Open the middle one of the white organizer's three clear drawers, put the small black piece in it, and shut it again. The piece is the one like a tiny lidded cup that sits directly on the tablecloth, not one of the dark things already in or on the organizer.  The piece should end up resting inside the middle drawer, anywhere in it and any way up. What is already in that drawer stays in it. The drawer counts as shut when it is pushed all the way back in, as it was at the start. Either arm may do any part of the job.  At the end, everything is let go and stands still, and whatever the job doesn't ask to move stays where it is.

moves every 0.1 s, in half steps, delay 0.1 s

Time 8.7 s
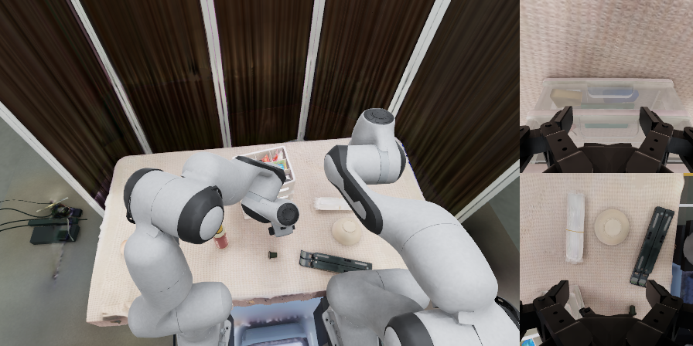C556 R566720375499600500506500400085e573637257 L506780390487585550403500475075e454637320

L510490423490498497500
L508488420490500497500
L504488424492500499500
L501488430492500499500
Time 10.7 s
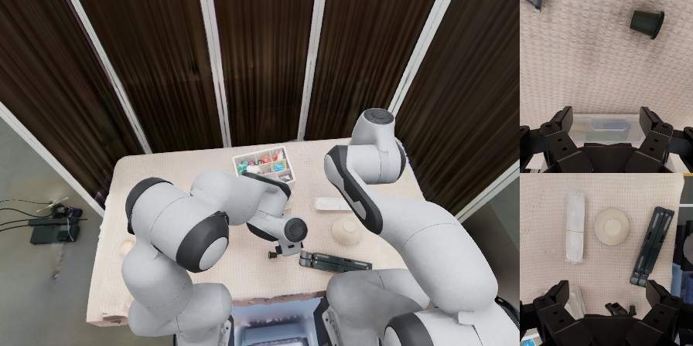C556 R566720375499600500506500400085e573637257 L511779369489590542403500474075e458633308

L496496496
hold
hold
hold
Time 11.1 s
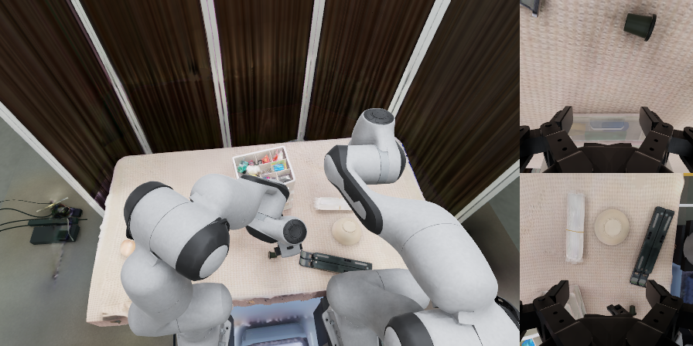C556 R566720375499600500506500400085e573637257 L511778368488590543403499475075e459632305

L500504502
L502504502
L502504500
L504504498
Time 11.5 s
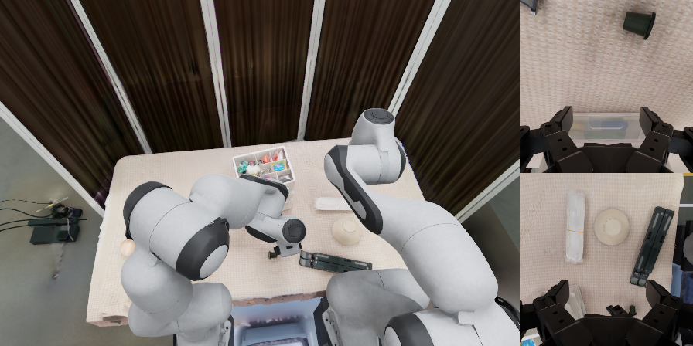C556 R566720375499600500506500400085e573637257 L510778368488590543403499475075e459632305

L504504498
L504504498
L504504500
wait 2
L502500504
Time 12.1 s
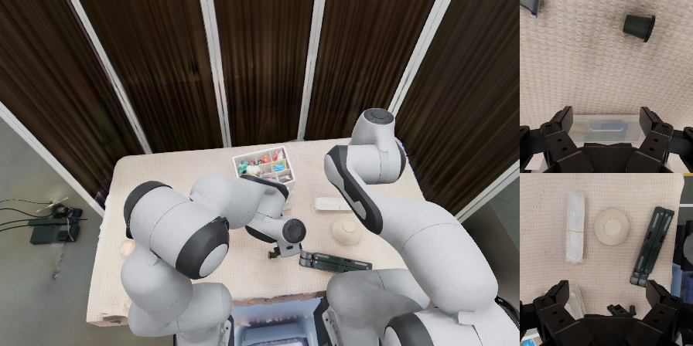C556 R566720375499600500506500400085e573637257 L511778368489590542403499475075e459633305

L502498504
L501498506
L502498504
hold
hold
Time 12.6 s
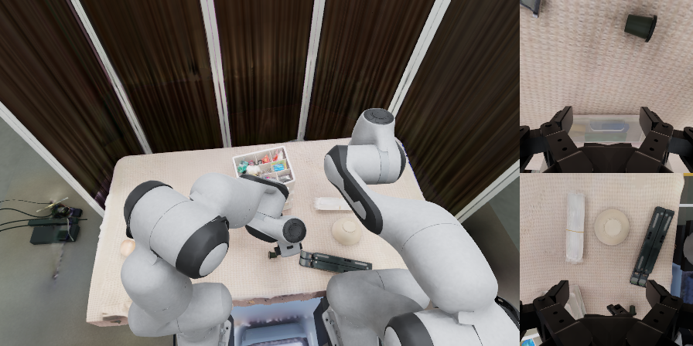C556 R566720375499600500506500400085e573637257 L511778368489590542403500475075e458633306

hold
hold
L491500531512500503465
L482498560522500504465
L481498568524498504469
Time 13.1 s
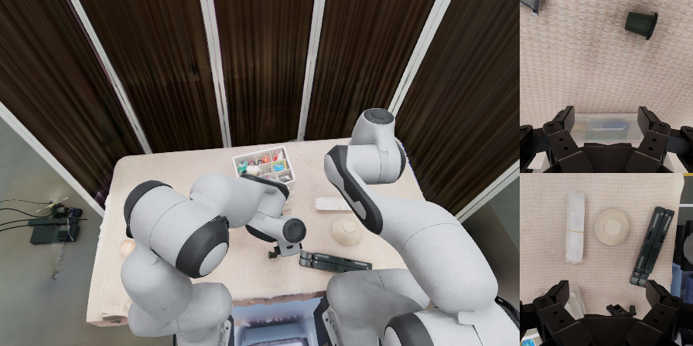C556 R566720375499600500506500400085e573637257 L510778370489589544403499476066e458633306

L481500572516496502478
L485502571508496501487
L486502563506496501495
L488504557
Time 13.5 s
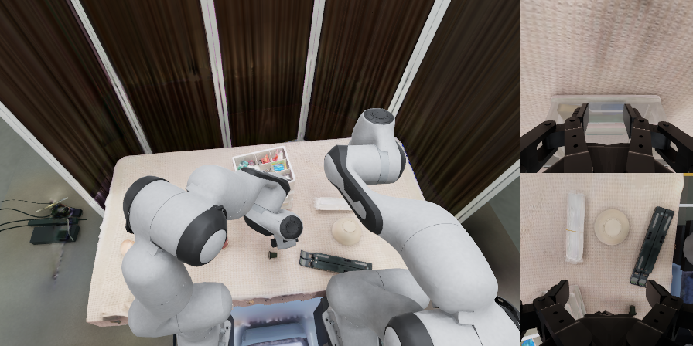C556 R566720375499600500506500400085e573637257 L507777379487586550403500475040e457634311

L489506549
L492504541
L495504534
L495502530
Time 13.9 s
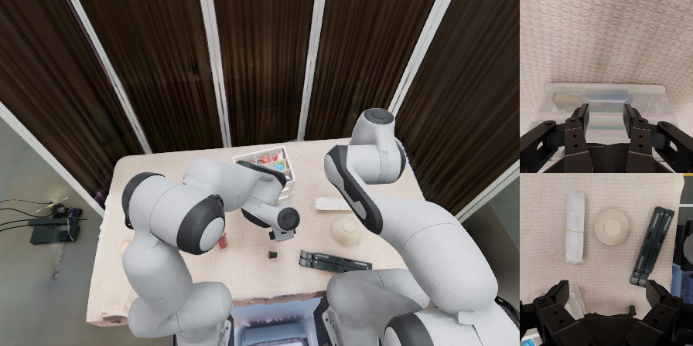C556 R566720375499600500506500400085e573637257 L506778386487586550404501474040e455636315

L495502526
L495502526
L496502524
L494502523
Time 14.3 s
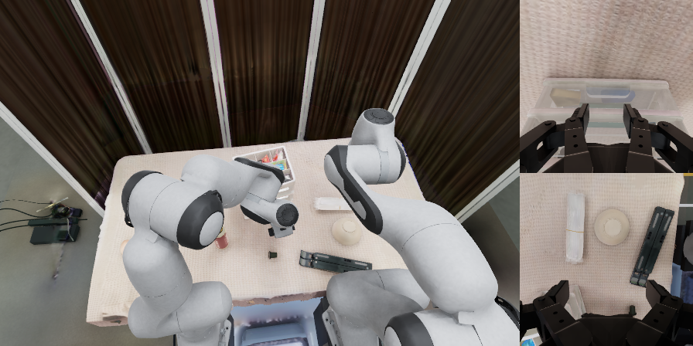C556 R566720375499600500506500400085e573637257 L505778389487586550404501474040e454636317

L494502521
L496502518
L497502514
L499500510
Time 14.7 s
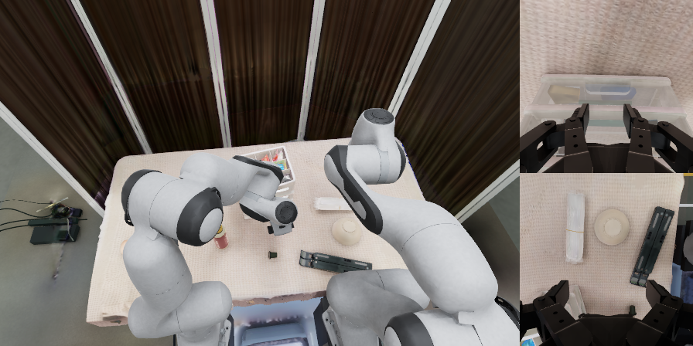C556 R566720375499600500506500400085e573637257 L505778391487586550404501474040e453637319

L499500508
L499498508
L497498508
L499498506
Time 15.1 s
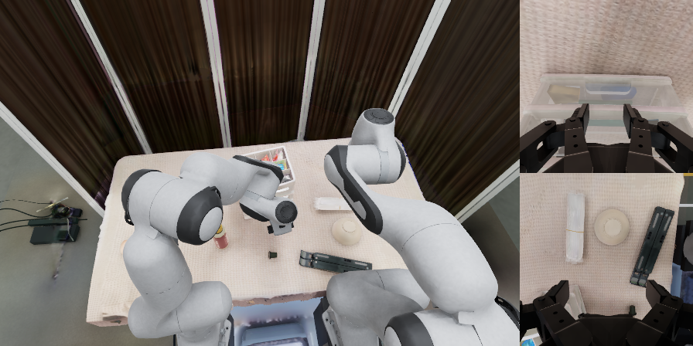C556 R566720375499600500506500400085e573637257 L504778391487585550403500474040e453637319

hold
hold
hold
hold
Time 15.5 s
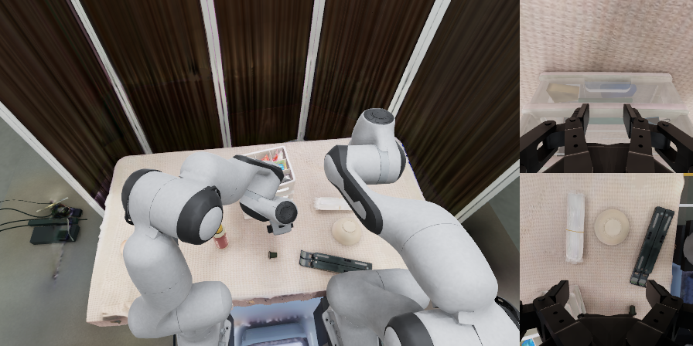C556 R566720375499600500506500400085e573637257 L504778392486585551403500475040e453637320

L500502502
L499502506
L500502504
L500502504
L498502504500498498535
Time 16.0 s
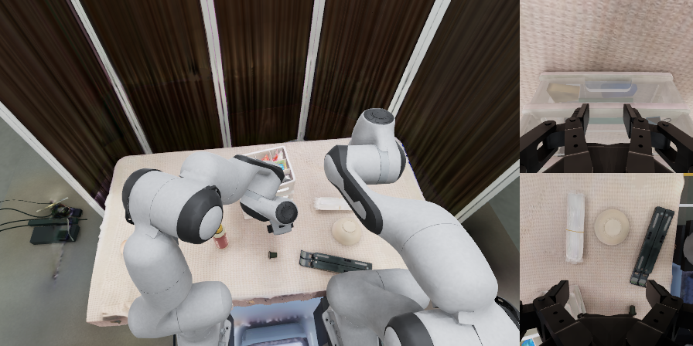C556 R566720375499600500506500400085e573637257 L504778392486585551403499475040e453637320

L498502504500498498535
L498502504500498498532
L498500504500498498523
L500498502500498498522
